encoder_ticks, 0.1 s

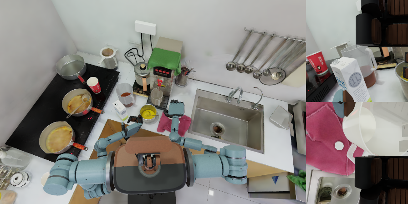R joints 118 -94 14 69 -56 -81 -100, 456 -200 134, -8 -14 -99, -83 56 -1, 86, tips -68 -59 116, -100 -163 117, -73 -169 115, -14 -82 62, 5 -92 53. L joints -64 -108 -92 125 -48 -75 -16, 372 140 192, 84 52 -15, 52 -85 -4, 102, tips -76 60 116, -99 174 111, -75 188 107, -12 82 61, 8 92 53. Camera -99 -3 1329, 48 -3 -88, -5 -100 1
3391,982,2203,2835,1407,1128,913,86,-68,-59,116,-100,-163,117,-73,-169,115,-14,-82,62,5,-92,53,1320,815,999,3472,1507,1200,1869,102,-76,60,116,-99,174,111,-75,188,107,-12,82,61,8,92,53

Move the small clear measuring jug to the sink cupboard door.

3318,968,2161,2896,1355,1059,893,37,-69,-59,116,-100,-164,117,-73,-169,115,-14,-82,62,5,-92,53,1232,780,952,3497,1508,1024,1671,113,-77,59,116,-101,180,109,-77,193,105,-12,83,62,8,92,53
